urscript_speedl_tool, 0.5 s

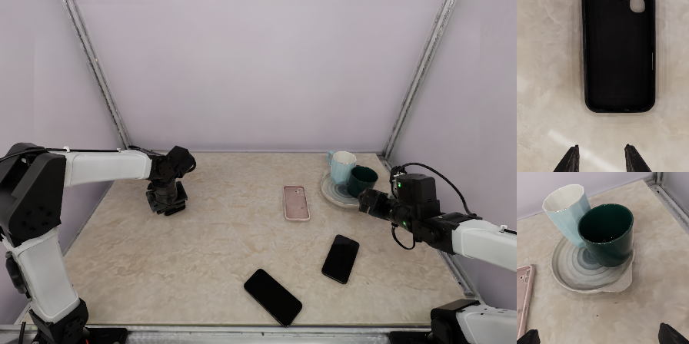R 345 521 501, -1 53 85, 96 24 -14, 91. L -280 590 535, -21 92 32, 85 1 52, 34. Camera 653, 0 64 77, 100 -1 0

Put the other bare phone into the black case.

speedl(in_tool([0.000, 0.000, 0.000, 0.00, 0.00, 0.00]), a=5) # right
rq_move(0) # right
speedl(in_tool([-0.097, 0.042, -0.046, -0.02, -0.13, -0.05]), a=5) # left
rq_move(141) # left
